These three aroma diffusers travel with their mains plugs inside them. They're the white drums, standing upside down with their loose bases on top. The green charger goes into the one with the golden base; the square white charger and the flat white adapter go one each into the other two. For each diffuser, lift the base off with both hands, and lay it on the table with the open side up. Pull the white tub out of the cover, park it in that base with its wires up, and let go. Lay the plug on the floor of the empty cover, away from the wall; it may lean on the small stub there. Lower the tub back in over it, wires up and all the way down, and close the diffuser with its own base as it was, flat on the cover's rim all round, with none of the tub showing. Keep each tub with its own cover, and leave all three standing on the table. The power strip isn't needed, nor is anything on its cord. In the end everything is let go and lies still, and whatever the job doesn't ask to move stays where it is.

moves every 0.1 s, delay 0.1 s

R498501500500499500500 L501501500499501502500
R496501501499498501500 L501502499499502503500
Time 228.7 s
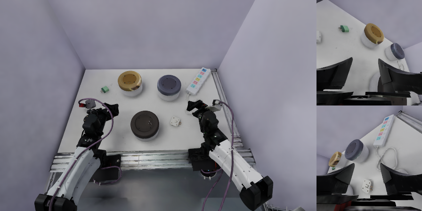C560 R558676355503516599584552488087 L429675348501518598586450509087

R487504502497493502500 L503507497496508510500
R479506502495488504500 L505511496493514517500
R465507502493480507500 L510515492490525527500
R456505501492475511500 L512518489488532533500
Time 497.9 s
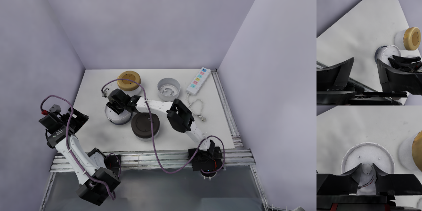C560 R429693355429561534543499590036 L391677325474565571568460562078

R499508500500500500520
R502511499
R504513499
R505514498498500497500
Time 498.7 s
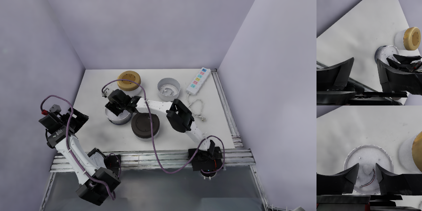C560 R429693355428560535543499590056 L391677325474565571568460562078

R502494499
R502494499
R501494499
R500493500
R500492500
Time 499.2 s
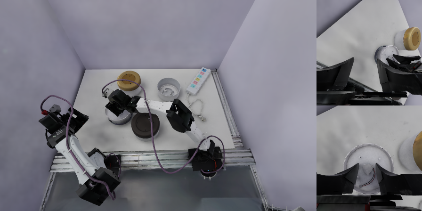C560 R429694355429561534543499590056 L391677325474565571568460562078

R499491501
R499491500
R499492500
R500497500
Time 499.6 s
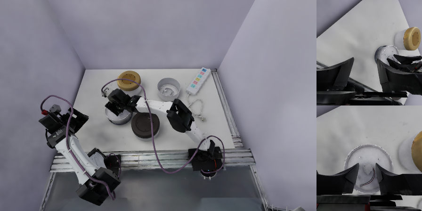C560 R429692355428561535543499590056 L391677325474565571568460562078

hold
hold
hold
hold
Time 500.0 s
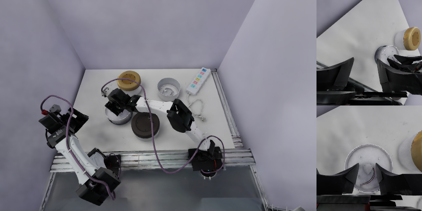C560 R429692355429562534543499590056 L391677325474565571568460562078

R499498501
R499494501
R499490500
R504478500
R509468499
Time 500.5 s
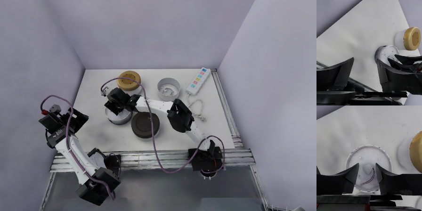C560 R429690355429561534543499590056 L391677325474565571568460562078

R528460499500499497500
R544450497501498497500
R569444500501498495507
R587444504502498493507
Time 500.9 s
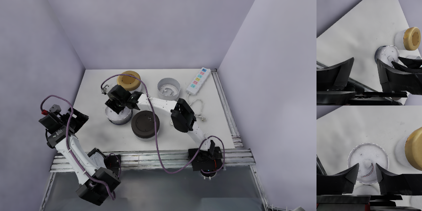C560 R435683354431564533543500590057 L391677325474565571568460562078

R598457505502499490510
R602473503502499487505
R604493496500498483508
R604503491499497482505
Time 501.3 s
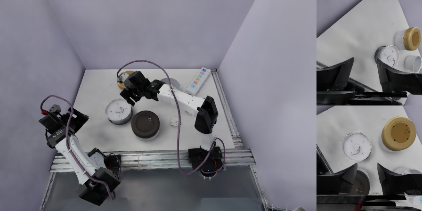C560 R462666359435566537545495589067 L391677325474565571568460562078

R603513486498497481508
R603520482496497480505
R599533475493496480508
R594544469490495479505
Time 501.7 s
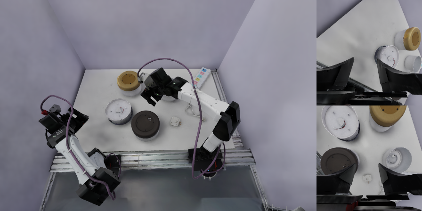C560 R493666359447576538546489588076 L391677325474565571568460562078

R585559460485494479508
R576566455482493480505
R560563454481493483506
R548556456482493486500
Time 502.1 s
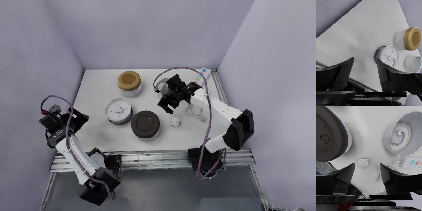C560 R519681350462588528544491589084 L391677325474565571568460562078

R531539466486494491500
R521525474490495495500
R512514483494496497500
R509509486496496498500
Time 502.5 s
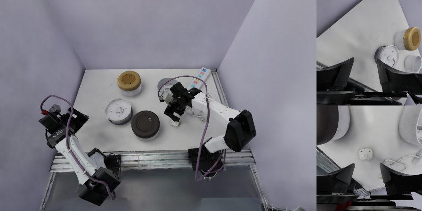C560 R528691343470594516541497591086 L391677325474565571568460562078

R507508487496497499500
R507508487496497499500
R507508487496497499500
R507508488496498498500
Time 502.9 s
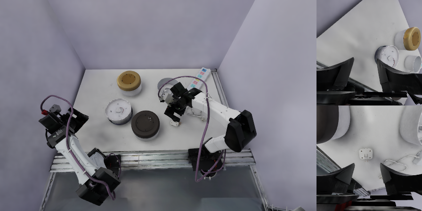C560 R528691343470594515540498592086 L391677325474565571568460562078

R507506490497498498500
R505503493
R503502496
R501501498
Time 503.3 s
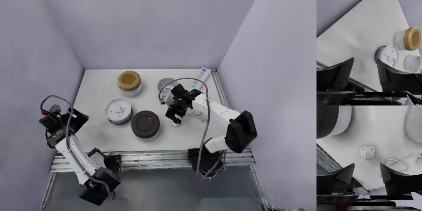C560 R530693340471595513538499592086 L391677325474565571568460562078

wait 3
R499504501
R498508501
R494520503
R490530505
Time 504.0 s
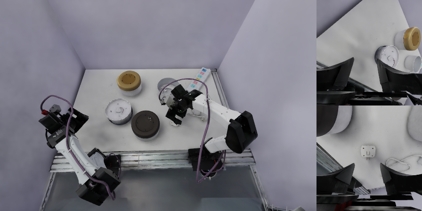C560 R530694339472595511538500592086 L391677325474565571568460562078

R487535508
R486535510
R486528511503501502500
R487523511504501503500
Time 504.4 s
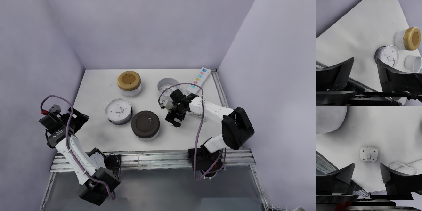C560 R530704339473596509538502592086 L391677325474565571568460562078

R489520511504501503500
R490519509503501502500
R491517508503501502500
R492514507502501502500
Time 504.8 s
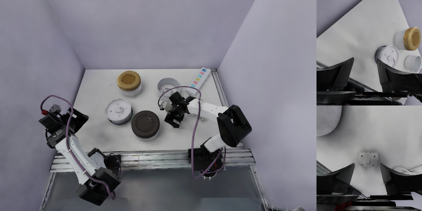C560 R529710340472596510538501592086 L391677325474565571568460562078

R492510506
R492507506
R493506506
R494505504
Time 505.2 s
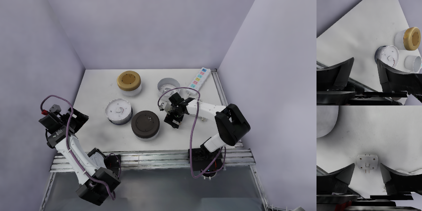C560 R529712340472595511538501593086 L391677325474565571568460562078

R494505503
R495504503
R495504503
R495504502
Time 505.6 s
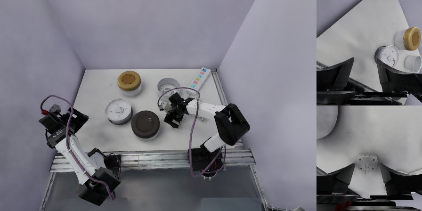C560 R529712341471595511538500592086 L391677325474565571568460562078

R496502501
R497500501
hold
hold
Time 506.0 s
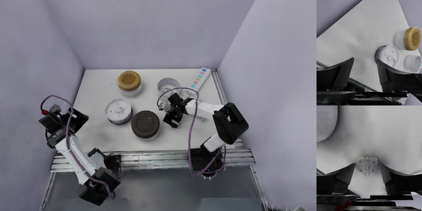C560 R527713341471595512539500592086 L391677325474565571568460562078

hold
R500500500500500500460
R500500500500500500460
R500500500500500500460
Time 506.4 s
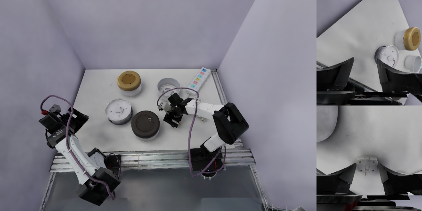C560 R527713341471595512539500592071 L391677325474565571568460562078

R500500500500500499460
R500500500500500499460
R501500500500500500460
R500495500
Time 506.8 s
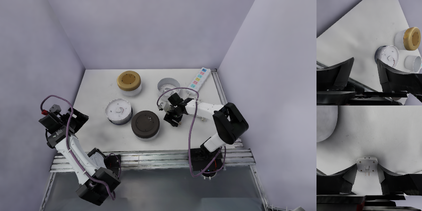C560 R527713341471595512539501592065 L391677325474565571568460562078

R500491500
R500479500
R500466500
R499456505
R497450510503500501490
R496450523504500502490
